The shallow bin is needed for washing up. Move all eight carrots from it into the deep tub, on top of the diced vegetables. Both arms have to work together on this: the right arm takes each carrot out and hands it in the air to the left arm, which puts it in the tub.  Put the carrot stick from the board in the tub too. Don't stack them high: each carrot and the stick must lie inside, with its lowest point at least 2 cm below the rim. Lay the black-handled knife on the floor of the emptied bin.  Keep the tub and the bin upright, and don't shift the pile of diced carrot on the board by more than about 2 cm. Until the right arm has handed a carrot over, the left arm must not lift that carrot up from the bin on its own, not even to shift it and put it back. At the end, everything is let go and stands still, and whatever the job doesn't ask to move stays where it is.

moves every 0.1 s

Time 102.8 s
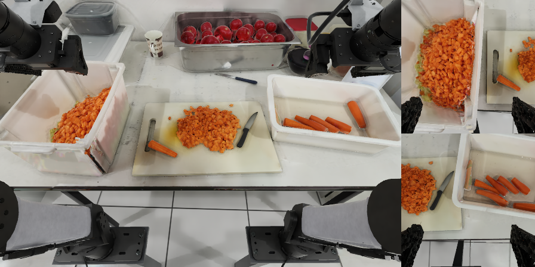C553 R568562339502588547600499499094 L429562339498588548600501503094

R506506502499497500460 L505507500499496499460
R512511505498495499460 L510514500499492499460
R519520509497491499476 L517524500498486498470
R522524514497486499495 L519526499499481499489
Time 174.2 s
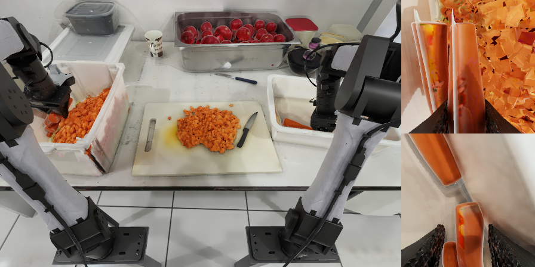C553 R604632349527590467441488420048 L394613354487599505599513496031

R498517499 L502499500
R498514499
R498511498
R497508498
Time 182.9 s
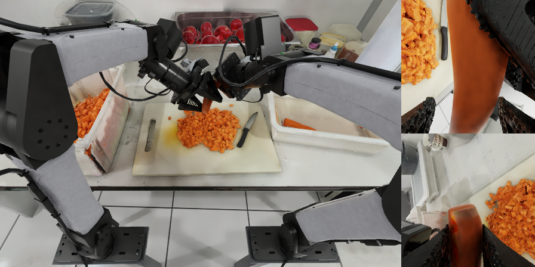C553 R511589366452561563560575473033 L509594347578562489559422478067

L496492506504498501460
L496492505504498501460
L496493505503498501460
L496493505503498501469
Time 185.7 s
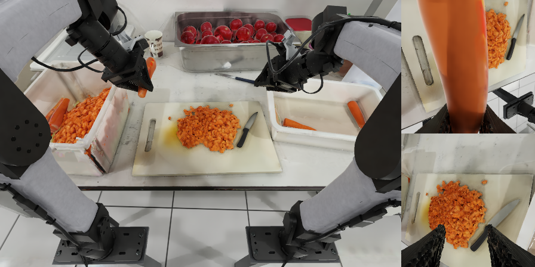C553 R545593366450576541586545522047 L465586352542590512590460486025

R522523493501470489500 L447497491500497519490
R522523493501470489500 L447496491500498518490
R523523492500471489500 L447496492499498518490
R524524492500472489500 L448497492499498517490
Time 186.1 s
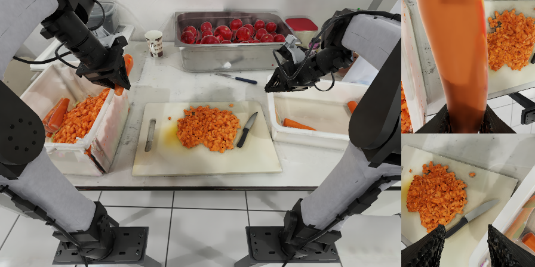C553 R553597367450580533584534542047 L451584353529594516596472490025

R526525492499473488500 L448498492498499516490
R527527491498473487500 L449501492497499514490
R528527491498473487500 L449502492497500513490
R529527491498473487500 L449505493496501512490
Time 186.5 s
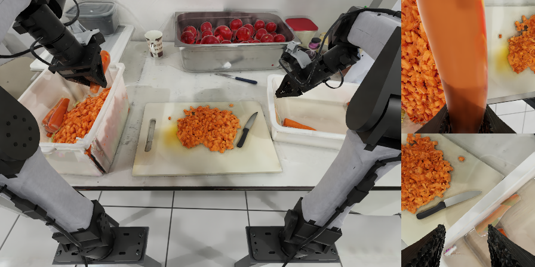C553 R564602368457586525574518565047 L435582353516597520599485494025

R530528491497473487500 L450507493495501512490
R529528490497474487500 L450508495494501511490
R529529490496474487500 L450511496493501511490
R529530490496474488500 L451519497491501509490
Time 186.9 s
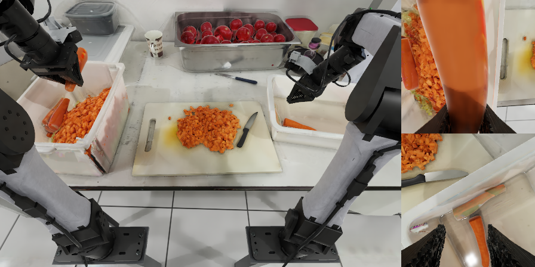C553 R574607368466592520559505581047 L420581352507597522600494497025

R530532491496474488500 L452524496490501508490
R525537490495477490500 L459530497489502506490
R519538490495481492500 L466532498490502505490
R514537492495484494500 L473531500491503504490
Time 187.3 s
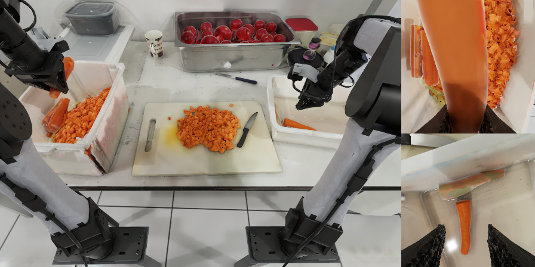C553 R581613368474595515542497591047 L410586351502599516600498498025

R509532493495489497500 L480527501492502503490
R505528492494493499500 L483529500492502502490
R502524491494496501500 L485530499491502501490
R500522491493498502500 L486531498491501500490
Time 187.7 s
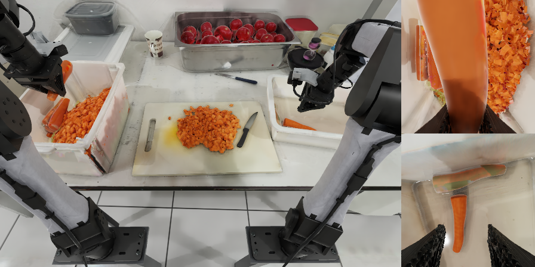C553 R583615368477596515536495593047 L407589352501599515600499497025

R499521490493498503500 L486530498491501500490
R499520490493499503500 L487529497491501500490
R499517491493499503500 L488528497492501501490
R498511493495500502500 L488528497492501501490
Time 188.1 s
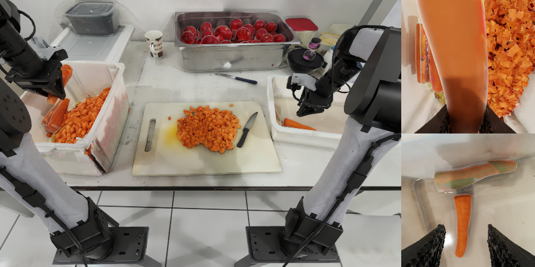C553 R584620367475596510535499594047 L405592352502599513600499497025

R498504496 L488528497491501500490
R498500496 L489525497492501500490
R498499497 L490523497492501500490
R498499497 L492519497493501501490
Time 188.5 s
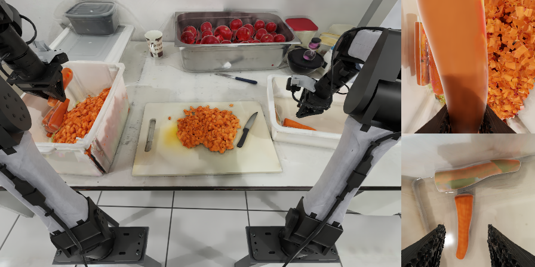C553 R584621366475596509535500594047 L404594352502599511600498497025

R498499497 L493518496493501501490
R498499497 L493518496493501501490
R499499498 L493518496493501501490
L494517496494501500490
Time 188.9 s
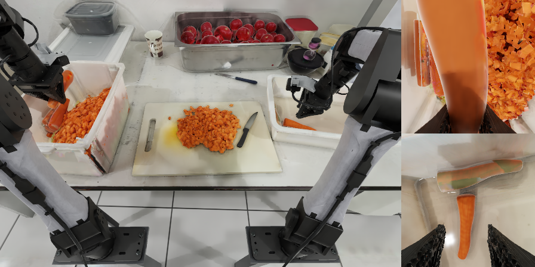C553 R583621366474596508535501594047 L403597352502600508600499497025

L496512497496500500490
L498505498
hold
hold
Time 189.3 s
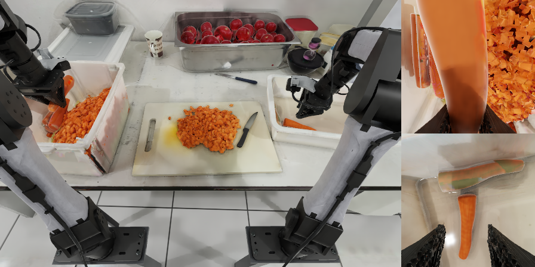C553 R583621365474596508535502594047 L402599351501600506600499497025

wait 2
R500511501 L501510499
R499521500 L501521499
R500521501 L501519500
R502522507503499499500 L499511503
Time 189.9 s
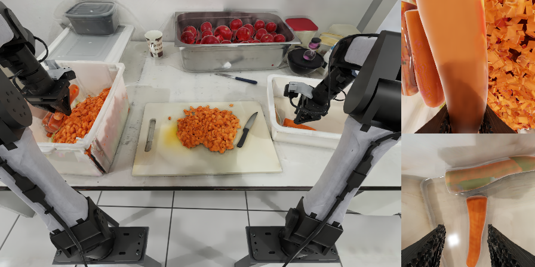C553 R582625363473596505535505593047 L403606350503600502600497497025

R504521511505499498500 L497505506504500502490
R503523510504499498500 L498505505504500502490
R503522509503499499500 L499506502
R504519510504500499500 L499505502
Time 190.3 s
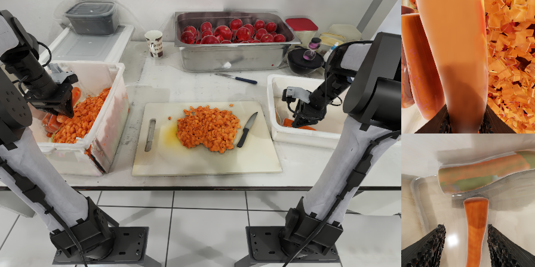C553 R582630363473596505535505593047 L402610351502600504600498497025

R504516510504500499500 L499503502
R503513509503499499500 L498499503503500501490
R503512509503499499500 L498496503503500501490
R502513508503499499500 L499495502
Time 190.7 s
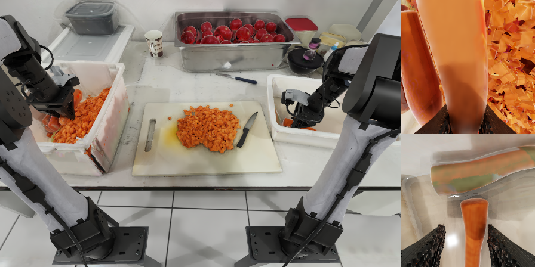C553 R583633363473596506535504593047 L403612350502600503600498496025

R502514508503499499500 L499495502
R502514507503499499500 L499495502
R503512507503500499500 L499495502
R503509507503500499500 L499495502
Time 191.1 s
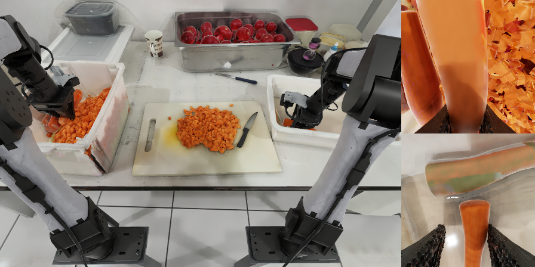C553 R583635363473596506535504593047 L402612351502600504600498496025

R503506508503500499500 L499495502
R502506507 L500496501
R502506507 L501496499
R502506506 L502496498
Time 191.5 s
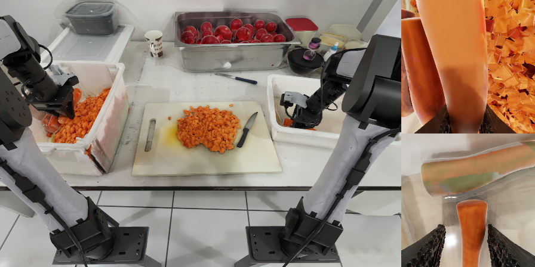C553 R583635364474596507535503594047 L402612351502600505600499497025

R502505505 L502496498
R501503503 L501496499
R500501502 L501498499
hold
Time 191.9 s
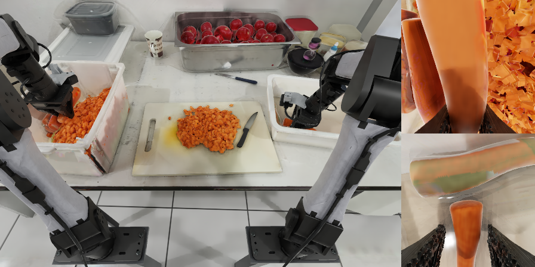C553 R583637365474596508535501594047 L402611351501600506600499497025

hold
hold
hold
R499500500500500500460 L501500499499500500514
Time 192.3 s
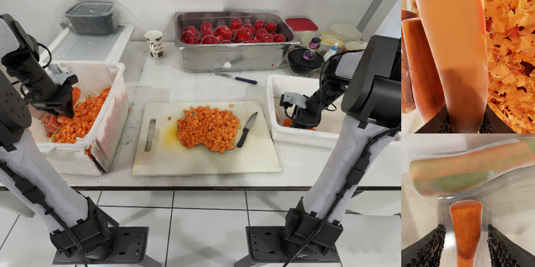C553 R583637365475596508535501594036 L402611351501600506600499497025

R500500500500500500460 L501500499499500500512
R500500500500500500474 L501500499499500500510
R500500500500499500475
R500499500500499500475
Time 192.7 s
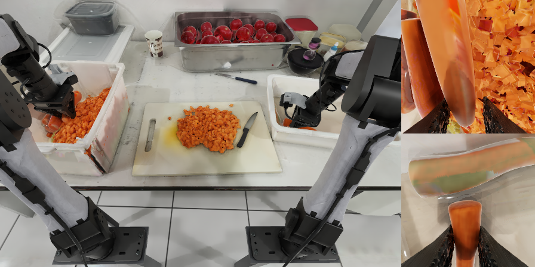C553 R583637365475596509535501594026 L402611351501600506600499497036

hold
R500485500 L503486499501500500500
R500471500 L504472499503500501500
R500448500 L506450500506500502500
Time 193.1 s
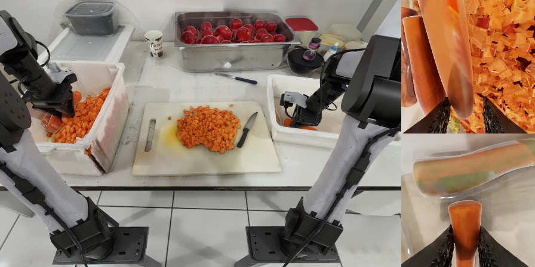C553 R583635365474596508535502594026 L402607351501600507600500497036

R500427501 L507433501508500503500
R493418498500503502490 L520438500508501500500
R485415492498506504490 L533452497506502496500
R473431486495513508490 L544474494502503490500
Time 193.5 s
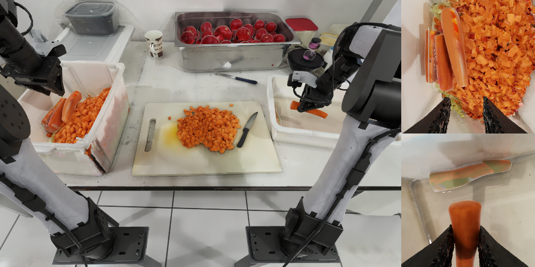C553 R584617369474596509538501593026 L406588352497598518600504494036

R461447484494518512490 L548487496502503486500
R452462484493522516490 L548491500503502484500
R450468488494524517490 L550492501504502484500
R451471490495526517490 L552494500503502483500
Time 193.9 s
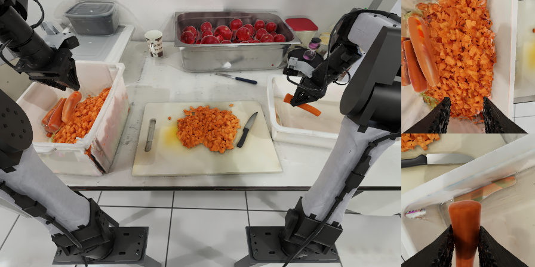C553 R573610366466594507554513583026 L420583351509597522599494488036

R452471492495526517490 L552496500502503483500
R453470495497527517490 L551498501501503483500
R454470499498527517490 L551499501500502483500
R455471502499527517490 L552501501499502482500
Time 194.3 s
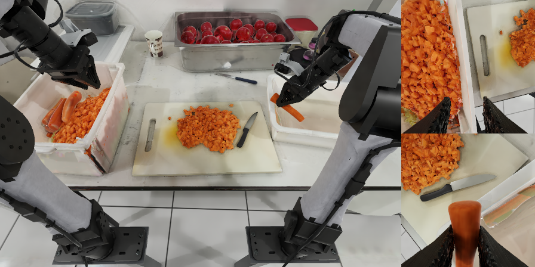C553 R562607362457590508568527568026 L432582351520595523597484483036

R456470505500527516490 L552501501498502482500
R456471506501527516490 L552501502497502482500
R457470506501527516490 L551502503497502483500
R457469507501527517490 L551503503496502483500
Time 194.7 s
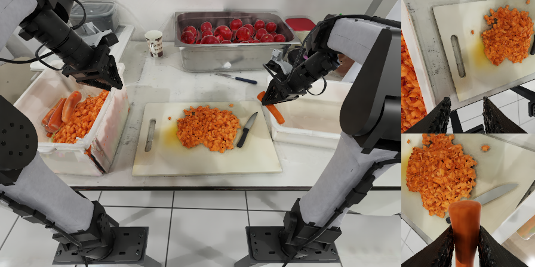C553 R548605361449585514580540544026 L449582350535592518592469478036

R458469509502527517490 L551504503496502483500
R458469509502527517490 L550504505496502482532
R458469510502527517490 L550505507496502482532
R458467511503527518490 L551505509496502482516
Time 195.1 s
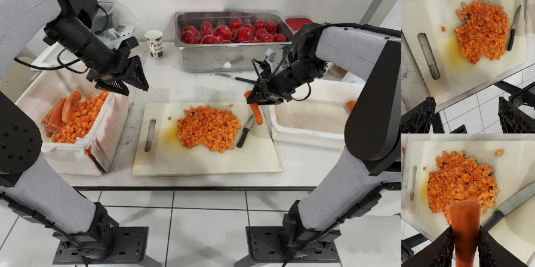C553 R538603359446581521584550523026 L461583348546588512588458476067

R459466512503527518490 L552506510495502482500
R460466512503527518490 L552508510494502482500
R460465513503527518490 L552510511493502483500
R461465513504528518490 L552513512492503483500
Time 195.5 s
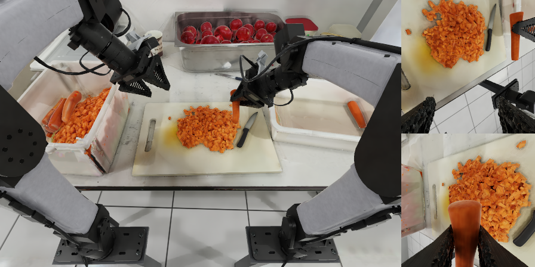C553 R523600358442575531578562496026 L477582347558581506579445473067

R464465515504529517490 L553513512492503482500
R477467517506522512490 L538512512494501486500
R480466518507521512490 L536511511494501487500
R482467518507520511490 L534509511495501487500
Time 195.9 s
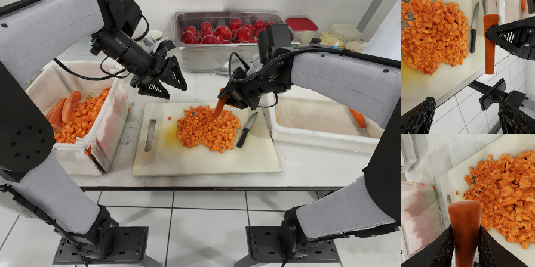C553 R515599359443572539570568477026 L487584348566575501573437474067

R480468513507519511490 L536511510494502487500
R485467513509515509490 L529512509494501490500
R494468514511511507490 L525511510495501491500
R499469515512508505490 L523510509495501491500
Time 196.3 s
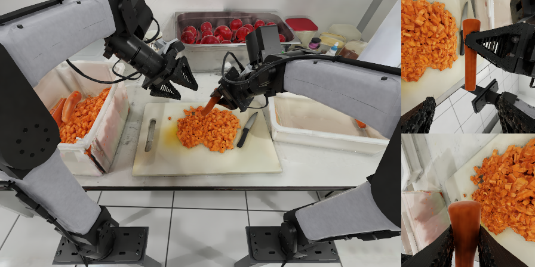C553 R510598359444570544563571467026 L493584348570571499568432474067

R499471513512505504490 L523510509495501491500
R498471511512503503490 L522512508495502492500
R498471510512502503490 L521512508495502492500
R498474509511501502490 L520512507495502493500
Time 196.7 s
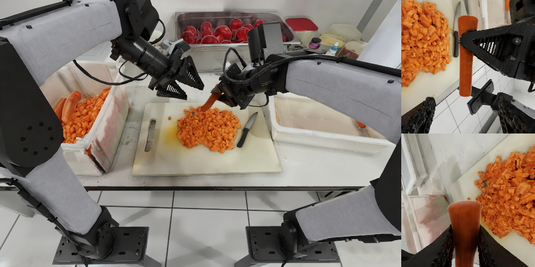C553 R511594360444567549561573469026 L497584348573568497565429474067

R497481508509501502490 L520512507495501493500
R498490506505500501490 L519512507495501493500
R498495504 L516511507495501494500
R500498502 L513511507496501494500
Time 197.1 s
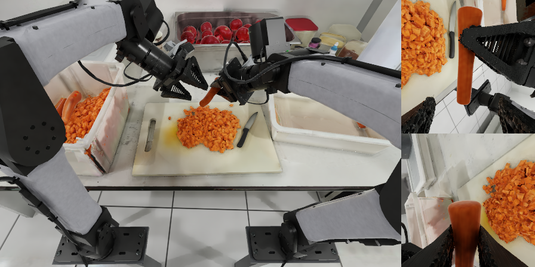C553 R510591362444564552560575473026 L500584348575566496563427474067

L511511507496501495500
L511510507496501495500
L510510507496501496500
L510511507496501496500
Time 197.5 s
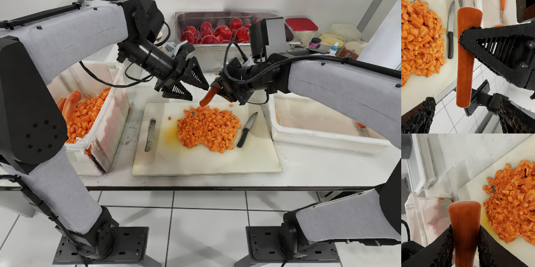C553 R510591362444564553560575473026 L500586349576565494562426475067

L509509506497501497500
L506504503
L503499501
hold
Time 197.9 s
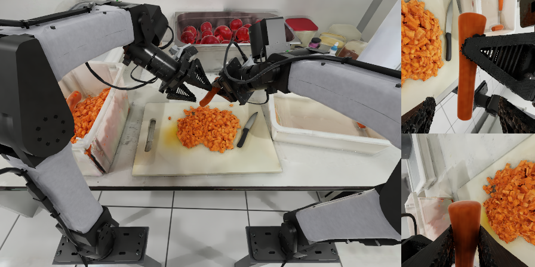C553 R510591362444564553560575473026 L502587350577563493560424476067

hold
hold
hold
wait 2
L508509496
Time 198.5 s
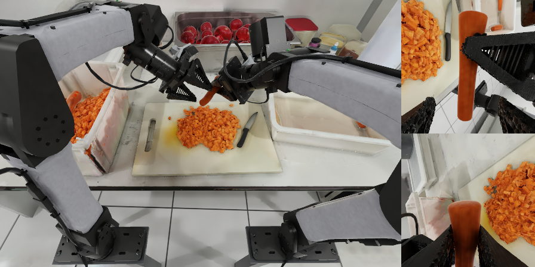C553 R510590362444563553560575474026 L503587350577563492560423476067

L518518492
L516516493
L509505499
L501494507505497499500
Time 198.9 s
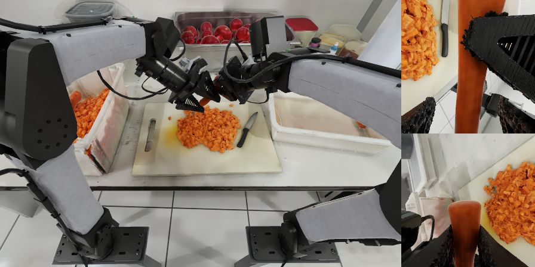C553 R510590362444563553560575474026 L508593346577563488559423478067

L497494507505497500500
L496495504504498500460
L496495503504498501460
L495495502503498501460
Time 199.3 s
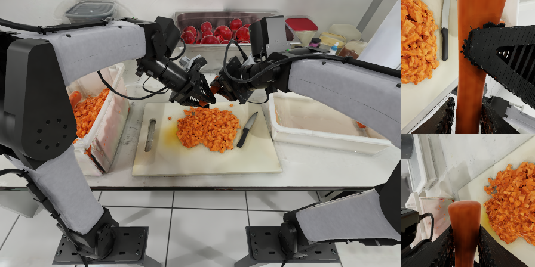C553 R510590362444563553560576474026 L508593347578562490559423477024

L496495501503499501472
L497496501502499501481
R500503499 L497498500501499500481
R500504499 L498498500500499500481
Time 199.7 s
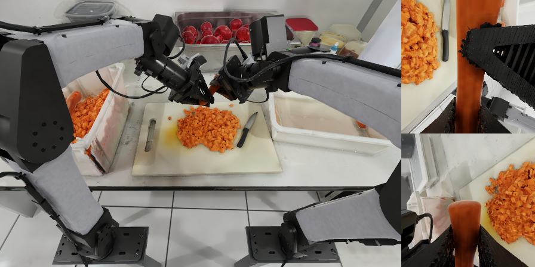C553 R510590362443563553560576475026 L508592347577563492560423476019

R501504499499501500524 L498498500
R501504499499501500524 L499499501
R501504499499501500520
R501504499 L501499499
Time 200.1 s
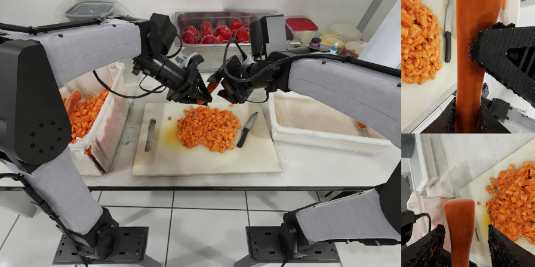C553 R509590362443563553560576475048 L507592348577563493561424477019

R501504499 L503499497
R501504499 L503499497
R509495496 L494498498500501503490
R517486492 L485497498501499506490
R529483491498499498500 L472495499503498511490
R536478489499497495500 L460492501505496515490
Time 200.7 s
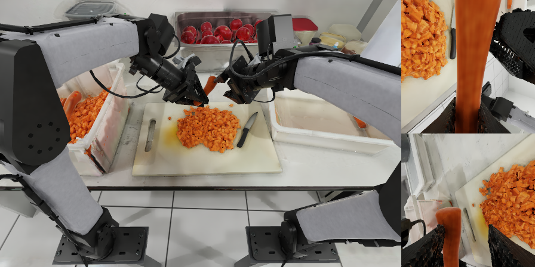C553 R514590362445565553560574471048 L504593347575566493564426479019

R539482492499495493500 L452489502506495518490
R535489490499492492500 L451491500506496520490
R533498490497490491500 L452495497504497521490
R533504491496489490500 L451498496503497521490
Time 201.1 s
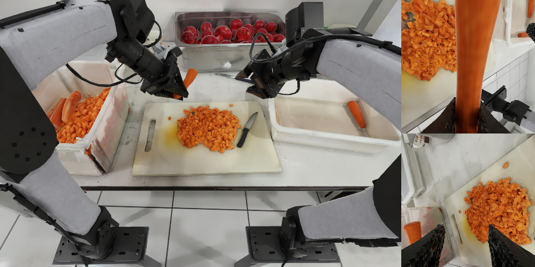C553 R529588363453570553566568468048 L490589350563577504576439480019

R533508493495489490494 L449498496503497522490
R533509493494489490494 L448496496503497522490
R533508493494489491500 L449494497503497522490
R533506494495489491500 L449494497503497522490
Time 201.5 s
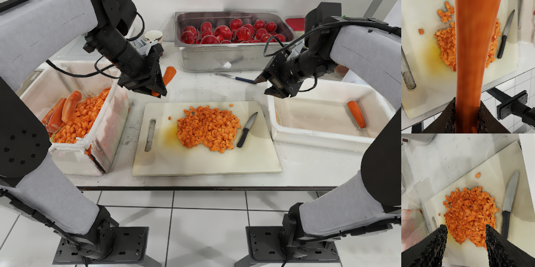C553 R545592364460579546576557468043 L474587350545589511589457483019

R534507494495489491500 L448495496503497522490
R534507494495490490500 L447496496502497522490
R535508495494490490500 L447495496502497523490
R537509495494491489500 L447494497503497523490
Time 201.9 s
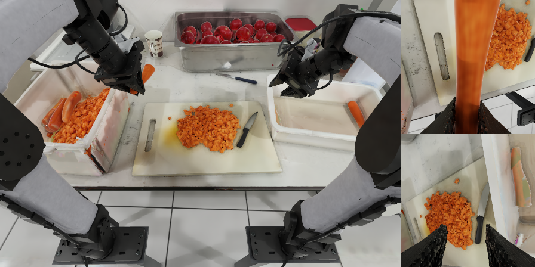C553 R557595365466585541582548470043 L460586351527595516596475488019

R538509496494491489500 L448494496502497522490
R538510495493492488500 L447494496502497521490
R538509495493492488500 L446494497502498519490
R539509495493492488500 L446495498502498518490
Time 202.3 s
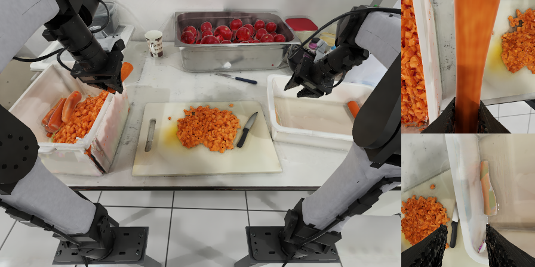C553 R571599367475590536589536471043 L445585350511597521599491493019

R540509494493493489500 L447496498501499516490
R540510494493493489500 L449498498500500514490
R539510494492493489500 L450499499500501513490
R538510495492492489500 L450500499500502512490
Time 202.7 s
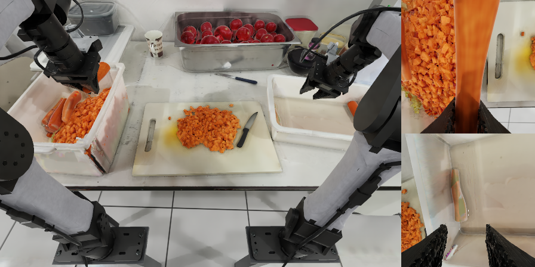C553 R584603368484594531593525473043 L430584350500598522600501497019

R539510496492493489500 L451502501500502511490
R539510495492493489500 L451505503501502511490
R540510495492493489500 L456515505501503510490
R540510495492493489500 L461526507501503509490
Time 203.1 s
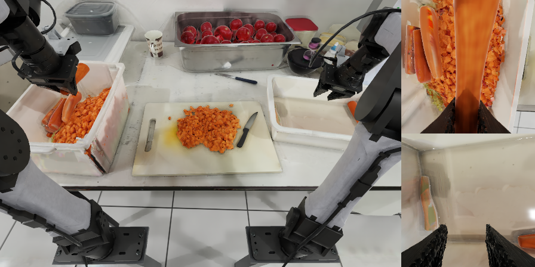C553 R598607370495596527596512476043 L417586349493597523600507499019

R540510495492494490500 L470537506500503507490
R540511495491494490500 L477540507501503506490
R540511495491494490500 L483526509502503506490
R539511495491494490500 L487511510503503506490
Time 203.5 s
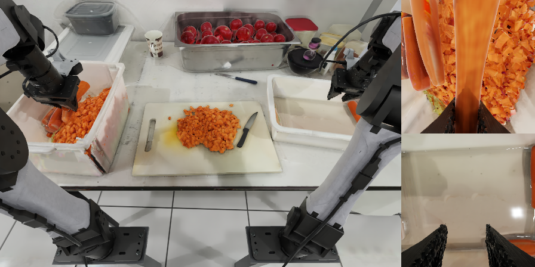C553 R610610371504597523598501479043 L413598347493598519600507498019

R539511495491494490500 L489500511504502506490
R540511495491494489500 L491500507503502505490
R541511496491494489500 L492501504501501505490
R541512495491494489500 L492501502500501504490
